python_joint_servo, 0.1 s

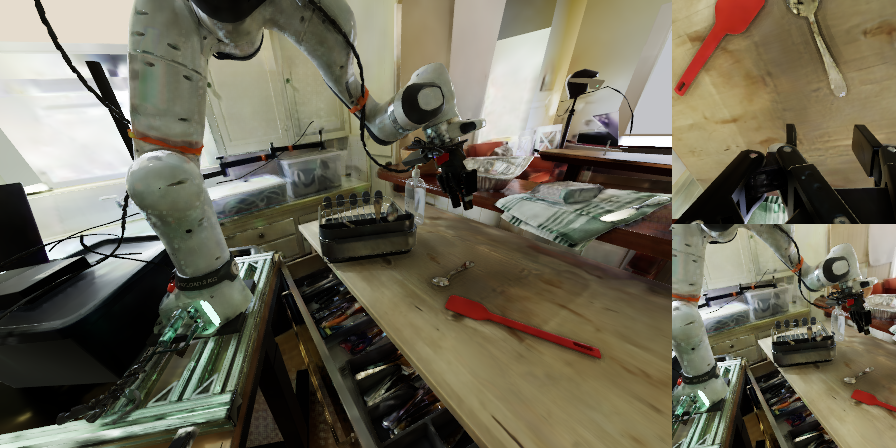R joints 29 21 -22 -112 -16 141 21, 661 58 210, 22 -25 -94, 2 97 -26, 42. Camera 291 -451 451, 5 90 -43, 99 -11 -11
arm.servo_j([0.512, 0.364, -0.378, -1.947, -0.276, 2.464, 0.360])
arm.gripper.move(0.042)

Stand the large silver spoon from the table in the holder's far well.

arm.servo_j([0.347, 0.501, -0.248, -1.807, -0.088, 2.421, -0.010])
